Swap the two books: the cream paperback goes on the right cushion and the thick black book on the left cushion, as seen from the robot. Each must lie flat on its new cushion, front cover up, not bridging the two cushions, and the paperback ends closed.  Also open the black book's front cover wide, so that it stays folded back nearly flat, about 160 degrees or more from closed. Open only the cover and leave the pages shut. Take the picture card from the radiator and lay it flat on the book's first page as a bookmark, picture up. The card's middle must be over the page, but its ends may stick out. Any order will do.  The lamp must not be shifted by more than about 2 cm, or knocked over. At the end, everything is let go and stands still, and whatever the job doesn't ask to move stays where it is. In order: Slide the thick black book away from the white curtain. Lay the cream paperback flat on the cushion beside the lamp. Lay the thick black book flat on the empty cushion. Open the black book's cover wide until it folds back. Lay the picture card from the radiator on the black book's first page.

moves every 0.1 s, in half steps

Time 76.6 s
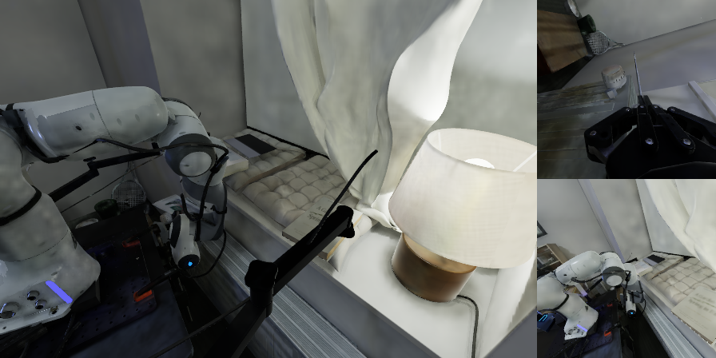C532 R388675460454515588516404525003e445549381

R508478508506502496497
R497490497
R497496492
R496498490
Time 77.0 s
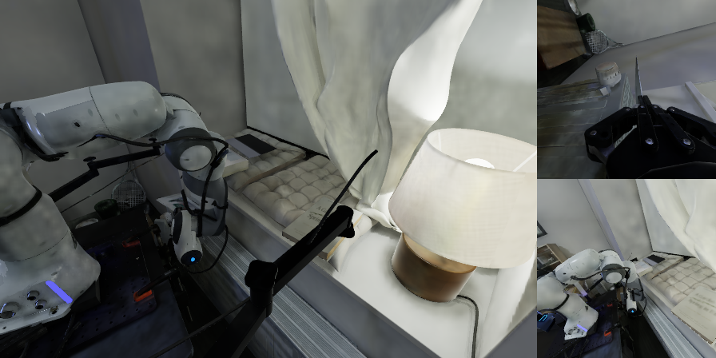C532 R389673462454515587514404524002e444547382

R496498490
R496498490
R499498493
hold
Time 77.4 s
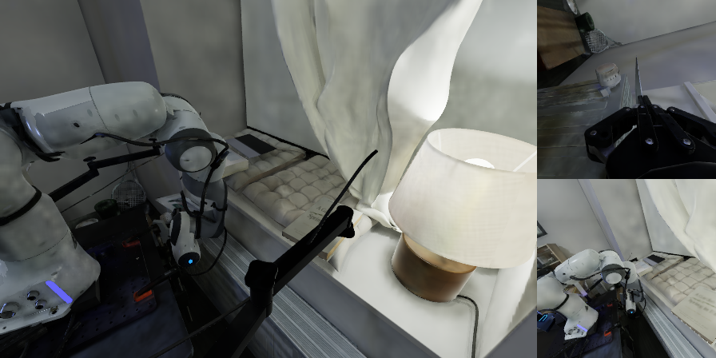C532 R389672460455514588514404523002e445547381

hold
R499502502
R497504503
R496504505
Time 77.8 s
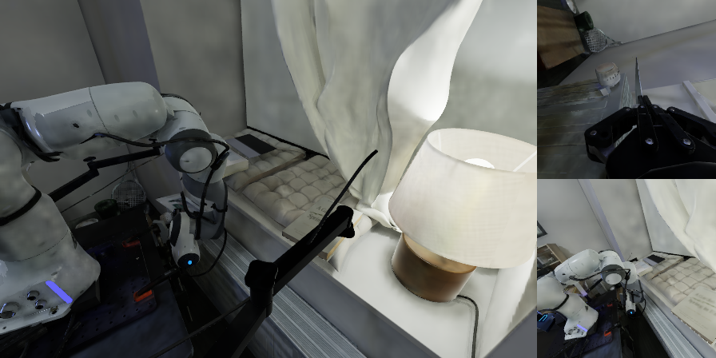C532 R389672460455514588515404523002e445547381

R496504505
R498502506
R500502504
R502502505
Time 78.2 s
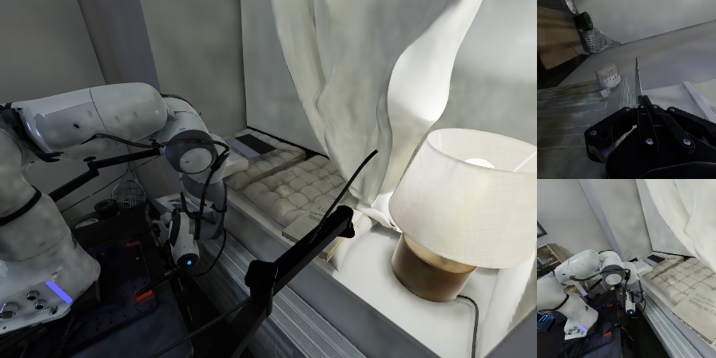C532 R388672460455514588515404523002e445548381

R503504503
hold
hold
hold
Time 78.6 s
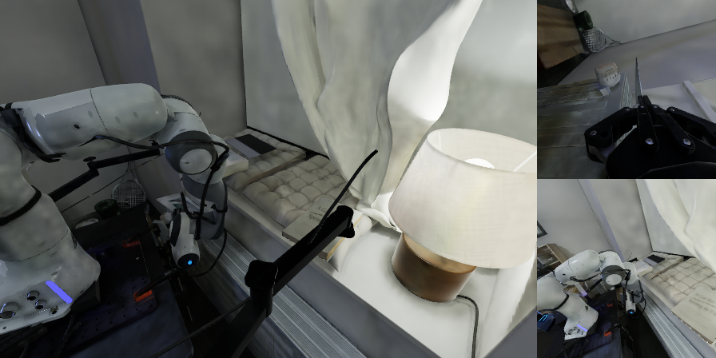C532 R389673461456514589515404522002e445548381

hold
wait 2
R499480487497490501497
R500460474496482500497
R500440463491476501498
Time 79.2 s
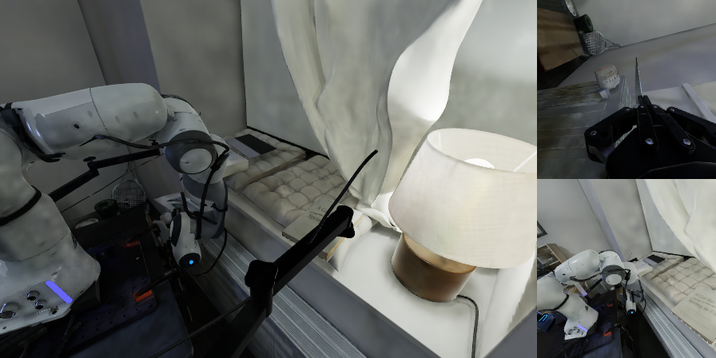C532 R388671460452513587514404522002e445546381

R507426453488472502498
R508418445485470500497
R506414440484468502497
R505414437482468501497
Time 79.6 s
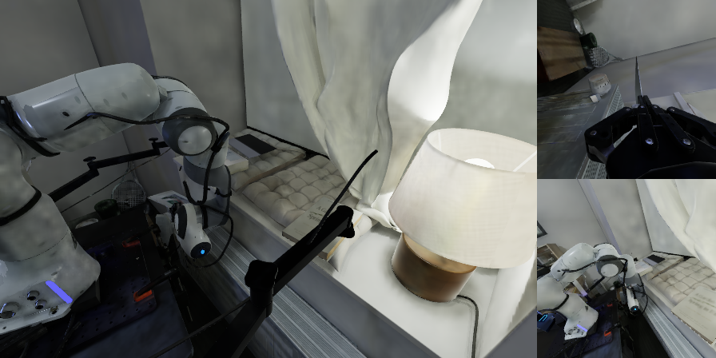C532 R389662455441514580512404526002e446535380

R500416437483468499498
R498418436483468499498
R496420438481468499498
R496420438481468499498
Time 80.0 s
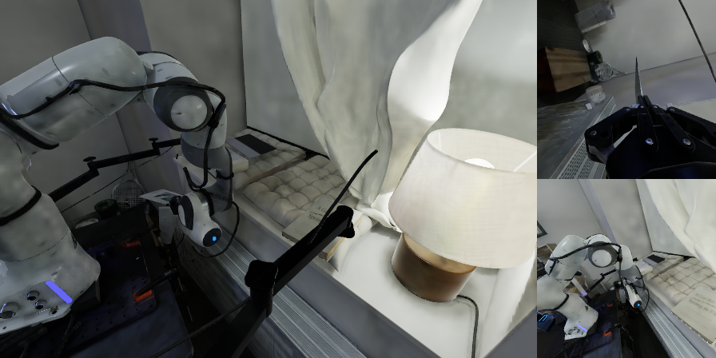C532 R390651449431517570509406532002e444522379

R497420440481468499497
R493418443484472498497
R491414449484474498497
R482412460487484495497
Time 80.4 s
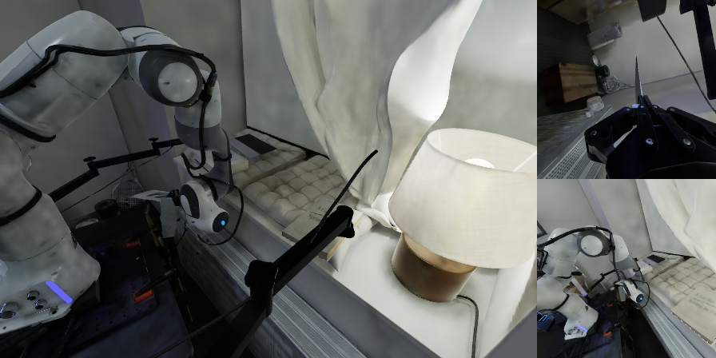C532 R390642443423521560504408538002e440510379

R474410470489490491498
R468406478490500487497
R465404485491510485497
R482404480494518482498
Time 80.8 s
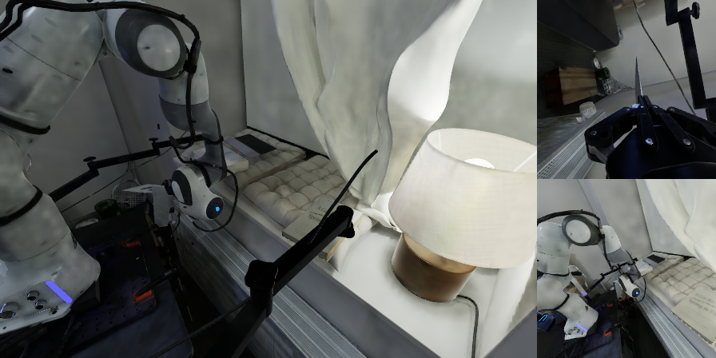C532 R386631442424525560501408540002e434497377

R500406468499522482498
R528404453506526485498
R549400445512532488497
R562394439517536490498
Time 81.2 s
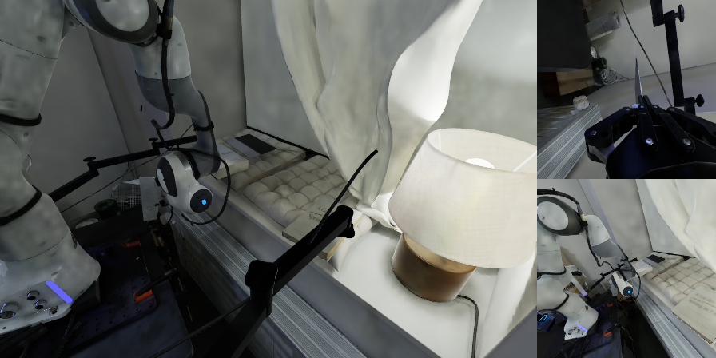C532 R389620438432527568500407537002e427484370

R567390439519538491497
R568388440521538491498
R565386442521538491497
R565392442519536491498
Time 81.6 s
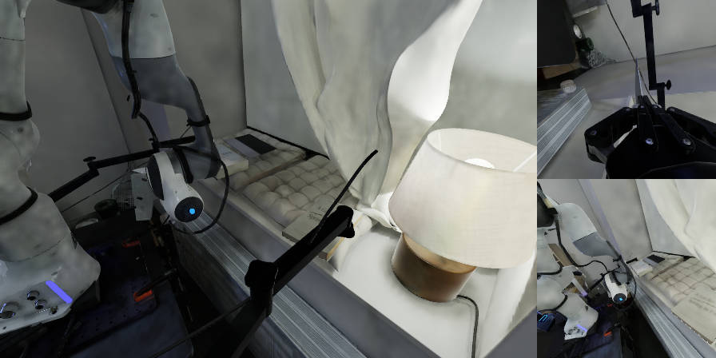C532 R399607431446521581504404527002e422475358

R563392448519536491497
R566408477519534491498
R568426504519532491498
R568450535519526491498
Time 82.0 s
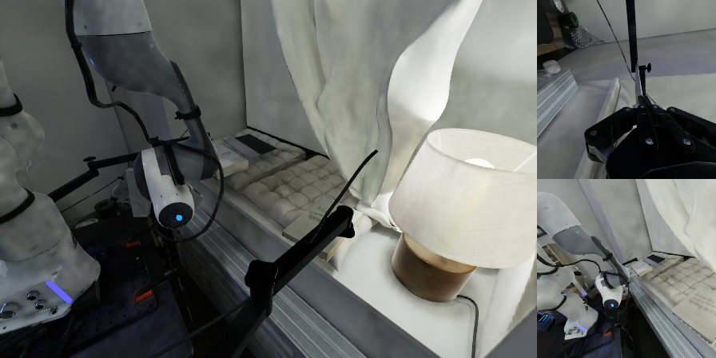C532 R409596428460515590504402518002e415468351

R567468554518522492498
R557480552515516495498
R557490561515516495498
R560496570515514495498
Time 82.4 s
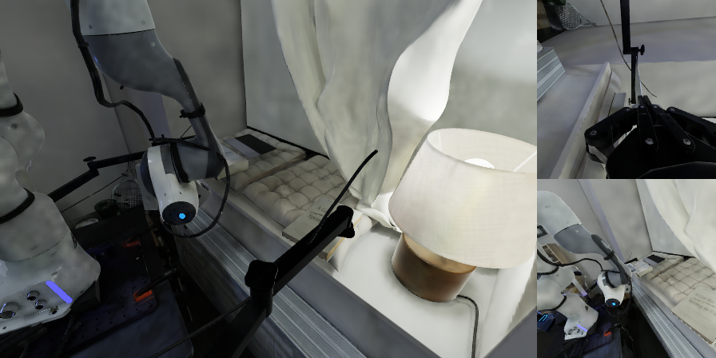C532 R418593434468510594502401511002e416469352

R549500564514512497498
R553502570514512497498
R557502571514514497498
R550500562514512497498
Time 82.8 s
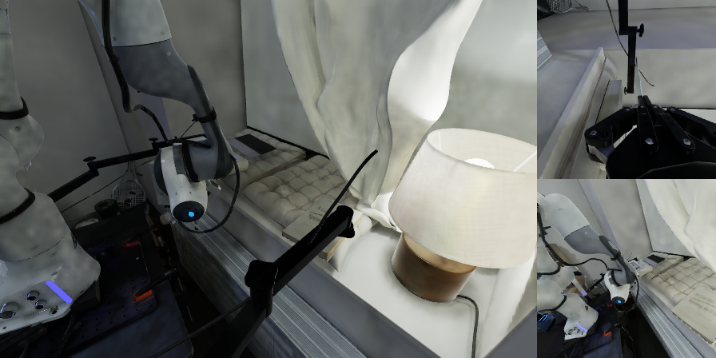C532 R426593443474505596501400506002e421473354

R542508554512510498498
R537518548512510498498
R528530537509508499498
R519536527507506499498
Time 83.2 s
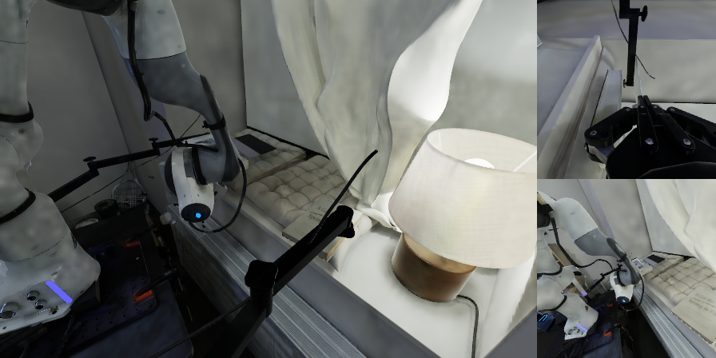C532 R431595448478502597500400502002e426478357

R511538520504504500498
R509528515504504500498
R508522512
R507518509
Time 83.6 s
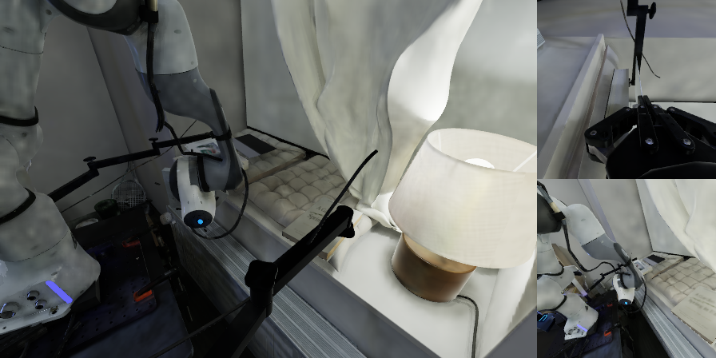C532 R431600450478501598501400502002e431482358

R508516508
R506516507
R507516505
R507516505
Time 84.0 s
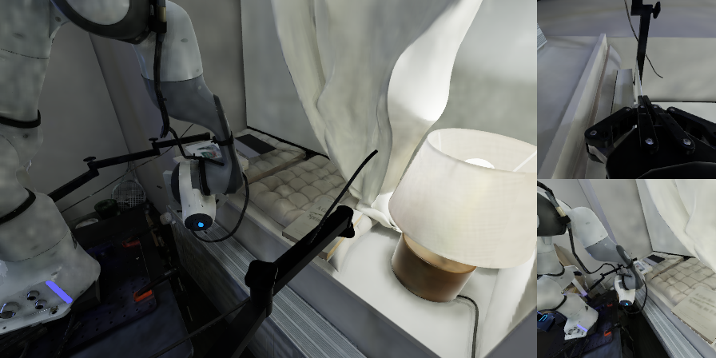C532 R431603450478501598501400501002e433485359

R507510505
R507506503
R507500503503502499528
R507498503503502499528
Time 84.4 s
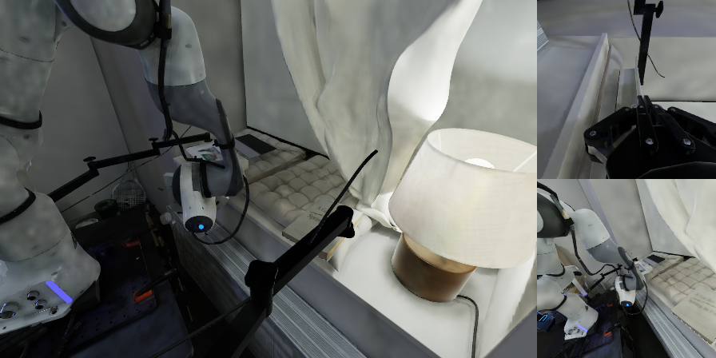C532 R431605450479501598501400501009e435486359

R506496502503502497525
R506496502503502499515
R504498502501502498506
hold
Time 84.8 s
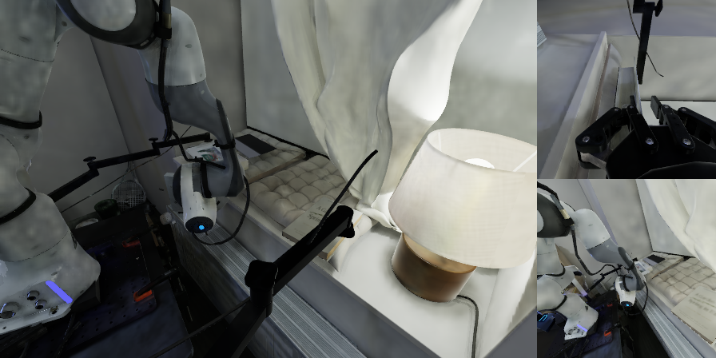C532 R432604450479500598500400500029e434486360

hold
hold
hold
hold
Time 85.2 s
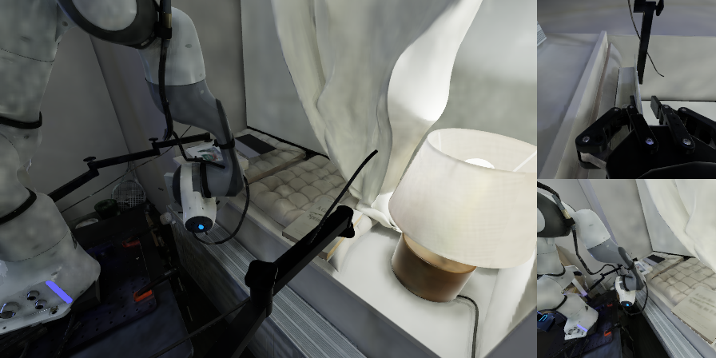C532 R432604451479500598500400500029e434486360

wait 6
R491498481500500500505
R479498461500500500505
R473492441500500500509
R465482427500498500505
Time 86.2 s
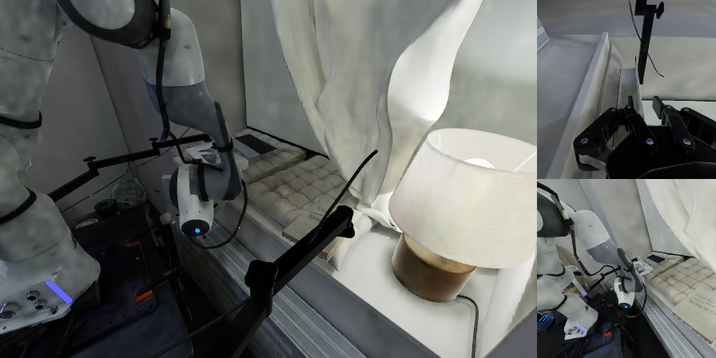C532 R431605447480500598500400500038e434485359

R474456422
R485432422
R495408422
R500394422
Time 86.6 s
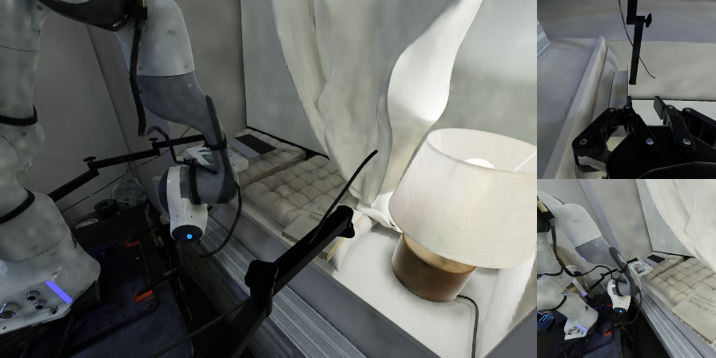C532 R430598438480499598499400499039e430480354

R496414442
R491442459
R484468476
R483486484498496506500
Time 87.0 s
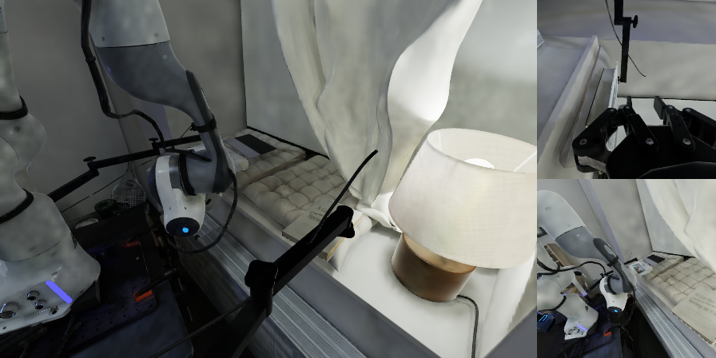C532 R431589433481500598498400499039e421472350

R484496487498496506500
R488500488498496506500
R493498491
R499498493
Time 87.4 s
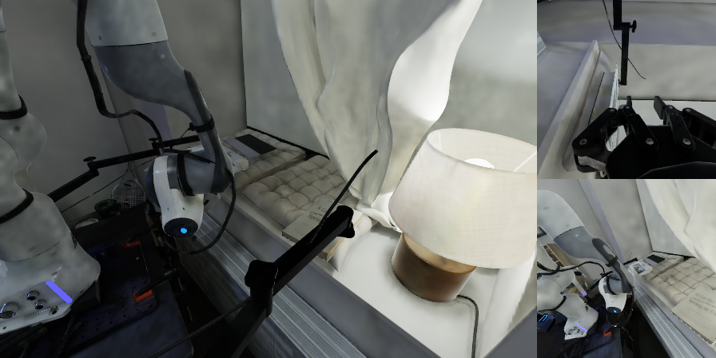C532 R429589432479500598500400500039e421472350

R500498496
hold
hold
hold
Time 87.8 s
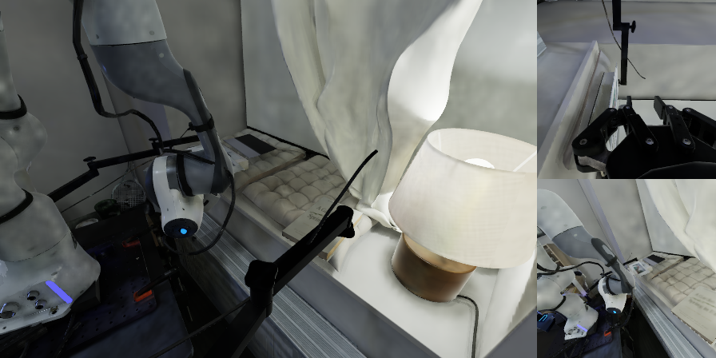C532 R429589431479500598500400500039e420471349

hold
hold
hold
hold
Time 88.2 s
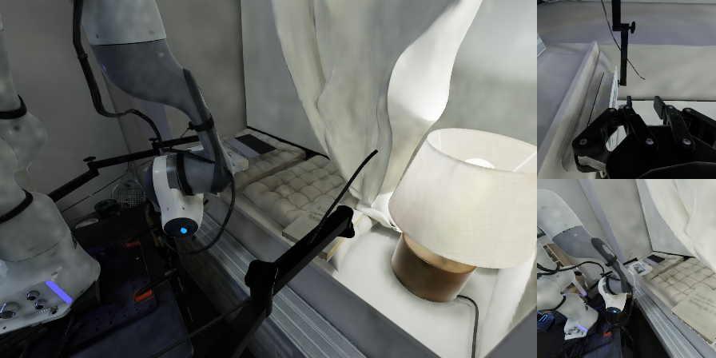C532 R429589431479500598500400500039e420471349

hold
hold
hold
hold
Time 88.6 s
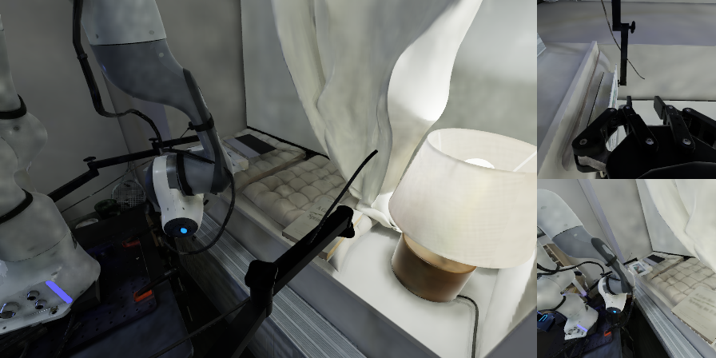C532 R429589431479500598500400500039e420471349

hold
hold
hold
hold
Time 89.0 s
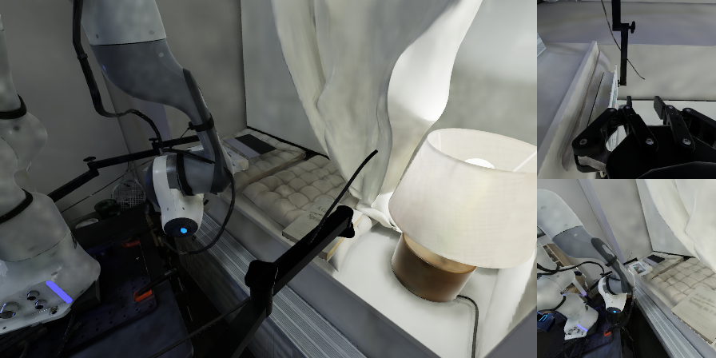C532 R429589431479500598500400500039e420471349

hold
hold
hold
hold
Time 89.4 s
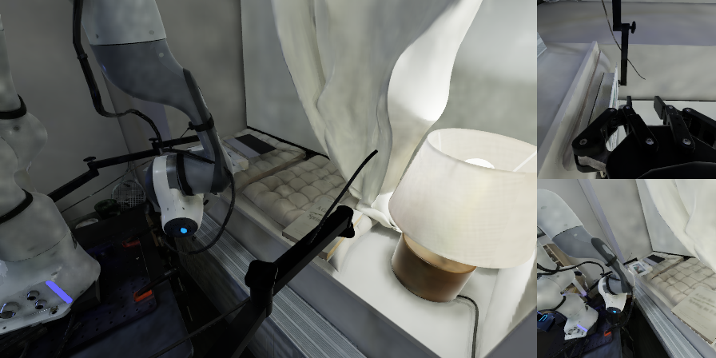C532 R429589431479500598500400500039e420471349

done
